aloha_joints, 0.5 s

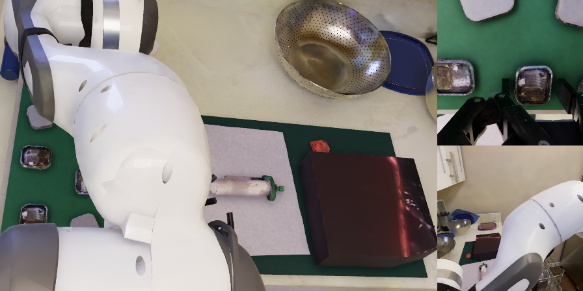R joints 72 39 15 -80 -12 118 95, 722 -91 61, 0 0 -100, 100 -8 0, 55. Camera 145 -9 859, 49 -30 -82, -16 -96 25
[1.250, 0.676, 0.265, -1.398, -0.218, 2.061, 1.664, 0.63]

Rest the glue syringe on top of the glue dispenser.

[1.089, 0.518, 0.276, -1.619, -0.187, 2.136, 1.522, 0.99]
